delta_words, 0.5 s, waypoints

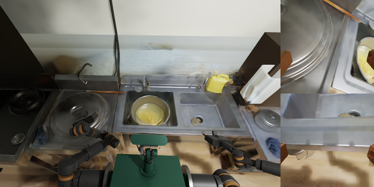R 540 1067 460, -14 69 71, 99 16 3, 72. L -366 900 541, 1 65 76, 89 -35 28, 72. Camera 1381, 0 77 64, 100 1 0

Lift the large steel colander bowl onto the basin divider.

R left 27 up 9 away 10 tipnear 8 cw 1 tipright 1 L tipaway 0
